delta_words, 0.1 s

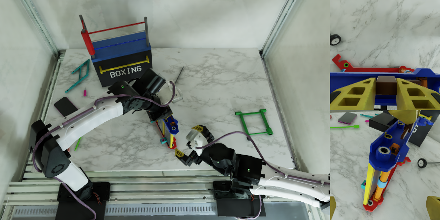R 84 778 321, -66 36 66, 63 -22 75, 92. L 12 729 425, 52 82 26, 42 2 -91, 19. Camera 946, 0 87 50, 100 -1 0

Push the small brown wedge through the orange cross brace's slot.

R tipaway 0 open 1 L left 3 down 16 near 2 tipnear 1 tipleft 1 close 19
